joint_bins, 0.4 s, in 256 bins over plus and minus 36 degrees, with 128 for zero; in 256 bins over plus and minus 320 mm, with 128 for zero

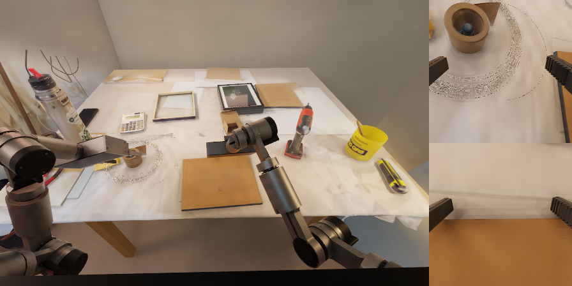R joints 146 -117 -99 -59 -19 83 17, 660 -48 18, 59 4 -81, 7 -100 0, 92. L joints -116 -90 113 -135 -10 120 -40, 562 297 111, 58 -22 -79, 4 -95 30, 91. Torso joints 618. Base. Head 0 45. Camera 144 4 573, 72 -1 -69, -2 -100 -1

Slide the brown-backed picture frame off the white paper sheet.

115 126 122 108 122 137 131 255 131 125 115 122 112 130 130 254 128 128 128 128 128 128
